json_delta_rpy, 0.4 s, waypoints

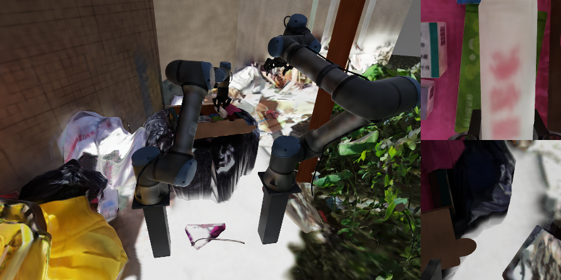R 370 -365 862, 49 1 -87, -1 -100 -2, 88. L 628 -122 557, 0 8 -100, 23 -97 -7, 33. Camera -803 140 1192, 85 -11 -52, -13 -99 0

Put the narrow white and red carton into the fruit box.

{"left": {"position": {"x": 0.0, "y": 3.6, "z": -41.6}, "rotation": {"roll": 0.1, "pitch": 0.2, "yaw": 0.0}, "grip": 0.38}}
